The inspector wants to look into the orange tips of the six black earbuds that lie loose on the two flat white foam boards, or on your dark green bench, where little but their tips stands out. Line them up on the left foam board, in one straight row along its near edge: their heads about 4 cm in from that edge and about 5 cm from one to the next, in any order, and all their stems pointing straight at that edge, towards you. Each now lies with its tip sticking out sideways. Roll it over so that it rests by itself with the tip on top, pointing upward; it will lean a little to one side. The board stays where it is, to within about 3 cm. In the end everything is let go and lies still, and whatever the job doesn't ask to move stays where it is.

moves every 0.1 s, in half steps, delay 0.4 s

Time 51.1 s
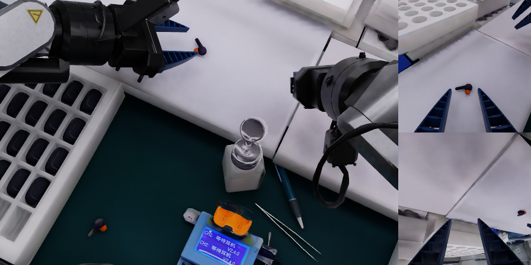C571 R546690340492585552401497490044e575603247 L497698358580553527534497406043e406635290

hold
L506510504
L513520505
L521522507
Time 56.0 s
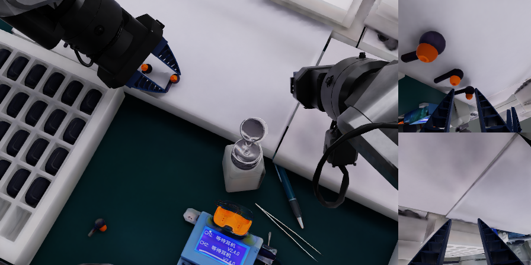C571 R546690340492585552401497490044e575603247 L490702341555582487564468570043e415612307

hold
hold
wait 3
L500488500
L500476500
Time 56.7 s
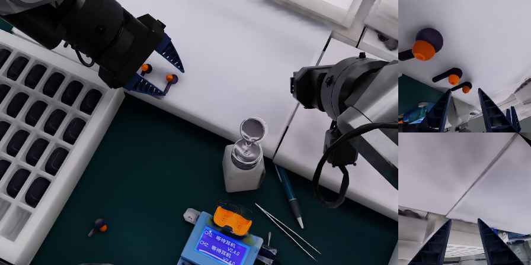C571 R546690340492585552401497490044e575603247 L490702342556582487563468570044e415611307

L499462503509510500500
L498456501515522499500
L499466503525538497500e499466507
L496480502534550497500e503478507
L495490503539560497500
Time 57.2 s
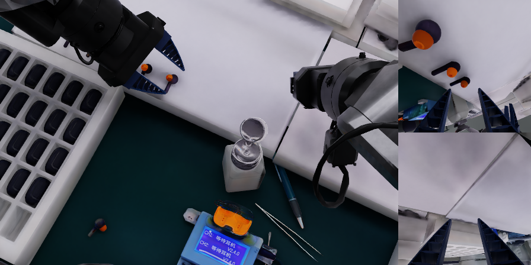C571 R546690340492585552401497490044e575603247 L490698341556582487565467568044e414608308

L496492502542568495500
L499496503542568495500
L497498499542570495500
L497498499539570494500
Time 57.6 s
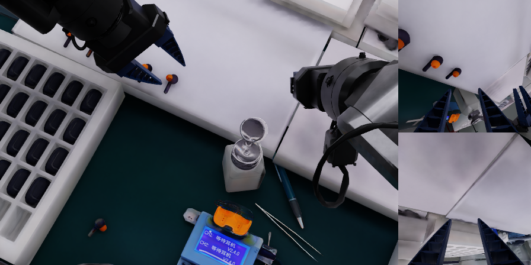C571 R546690340492585552401497490044e575603247 L490693342553584487582453531044e414604308

L498498501539570494500
L498502501539570494500
L496504500538570495500
L496504497538570495500
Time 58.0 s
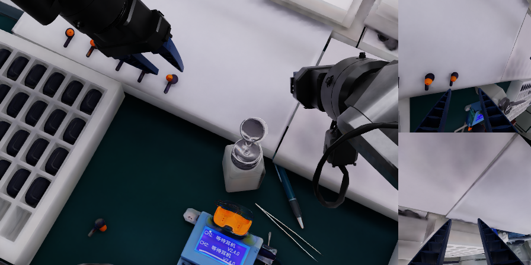C571 R546690340492585552401497490044e575603247 L489692342550586487580449470044e415604309

L496504500538572495500e500518496
L496506497536572496500e500520496
L497508499535572494500
L496508497535574494500
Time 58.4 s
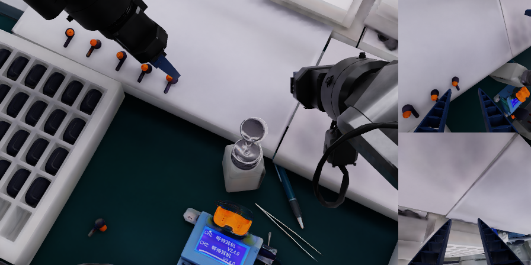C571 R546690340492585552401497490044e575603247 L489692342547588487548463421044e416605309

L496508497534572497500
L496510497530564497500
L497510499525556497500
L497510499517540498500
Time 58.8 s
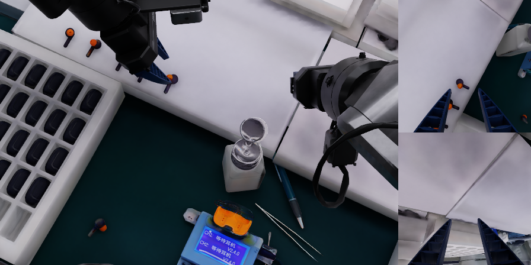C571 R546690340492585552401497490044e575603247 L488693343543589487496488401044e417607308

L498512496511526499500
L497508499506512499500e498514496
L497504499e498512496
hold
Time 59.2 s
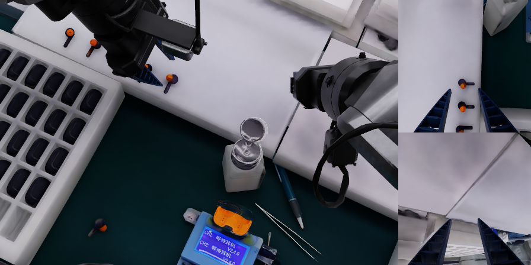C571 R546690340492585552401497490044e575603247 L487695343540591487456507410044e417608308

hold
hold
hold
hold
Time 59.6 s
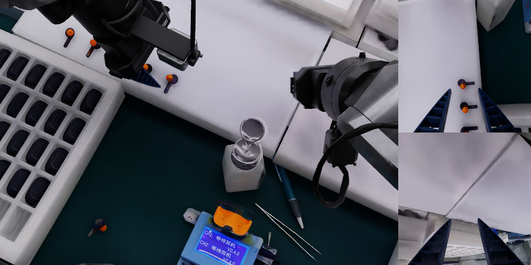C571 R546690340492585552401497490044e575603247 L487696343540591488452509413044e417610308

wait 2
L504514498500504500500
L507526497
L509536496498504501500
L508540498
L505530497
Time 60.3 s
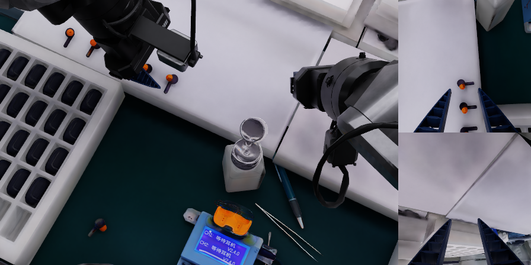C571 R546690340492585552401497490044e575603247 L487697342539591487451509414044e418611308

L502520499
L501508502502500499477
L498504501500500500476
L496502502500500500486
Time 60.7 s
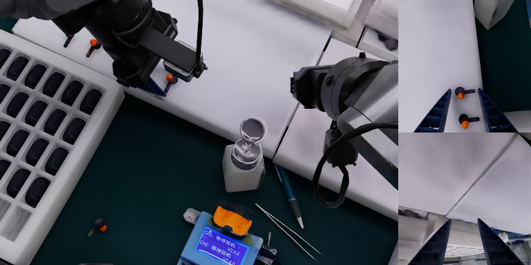C571 R546690340492585552401497490044e575603247 L489704341539591486449508415044e422614307

L496502502500500500493
L498498501500500500493
L498494501500498500493
L498494501
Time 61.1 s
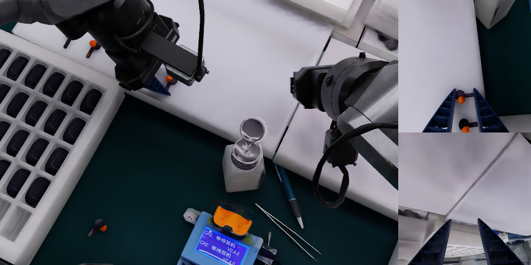C571 R546690340492585552401497490044e575603247 L489705341539591486449509415028e422615307

hold
hold
hold
hold
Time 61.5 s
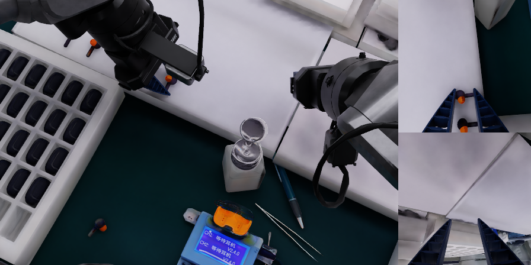C571 R546690340492585552401497490044e575603247 L489704341539591486449509414028e422615307

hold
hold
hold
L500500500500500500517
L500500500500500500517
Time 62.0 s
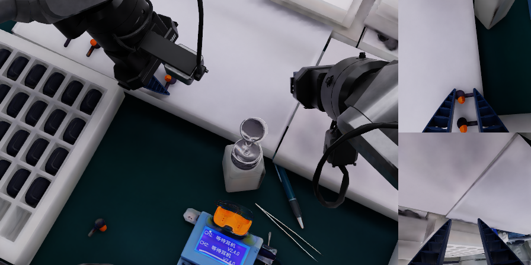C571 R546690340492585552401497490044e575603247 L489704341539591486449509414028e422615307

L500500500500500500512
hold
hold
hold
hold
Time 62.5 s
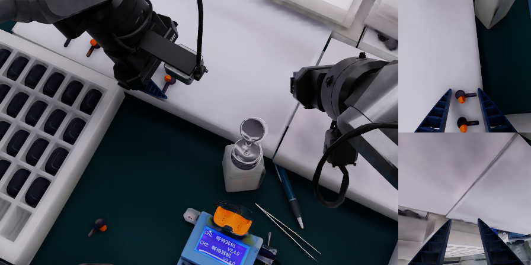C571 R546690340492585552401497490044e575603247 L489704341539591486449509414044e421614307

L496482502
L493466503
L492464506
L495470503
L498484501
L502492499
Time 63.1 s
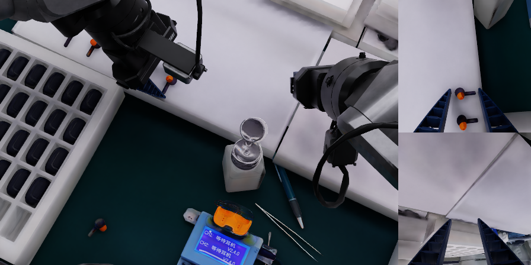C571 R546690340492585552401497490044e575603247 L488701342539591486449509414044e420613307

hold
hold
hold
hold
